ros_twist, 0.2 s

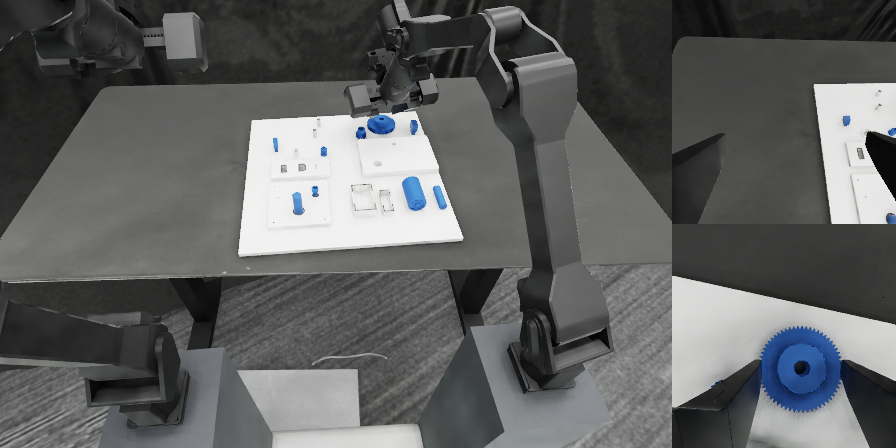R 552 -124 48, 48 11 -87, 22 -98 -1, 48. L 357 245 276, 75 -1 -66, -1 -100 0, 86. Camera -171 32 533, 65 -4 -76, -8 -100 -1

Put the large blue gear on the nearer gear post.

right_twist: {linear: {x: 0.003, y: 0.004, z: -0.036}, angular: {x: 0.00, y: 0.00, z: 0.00}}
right_gripper: {position: 0.048}
left_twist: {linear: {x: 0.000, y: 0.000, z: 0.000}, angular: {x: 0.00, y: 0.00, z: 0.00}}
left_gripper: {position: 0.086}
